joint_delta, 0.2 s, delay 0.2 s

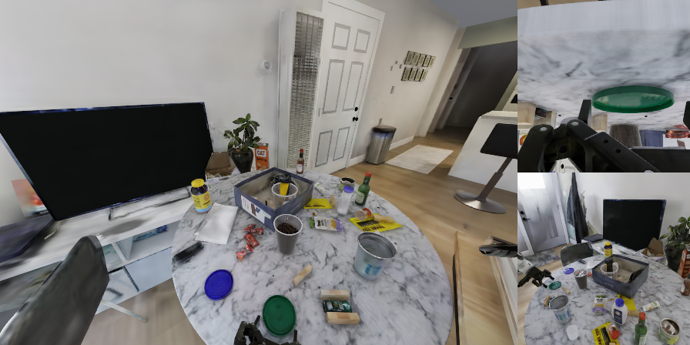R joints 82 64 -31 -88 -17 118 134, 443 386 21, 35 -68 -65, 89 46 0, 86. Camera 330 533 530, 65 -61 -44, -69 -72 -3

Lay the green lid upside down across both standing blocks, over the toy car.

R503494500490499503502499
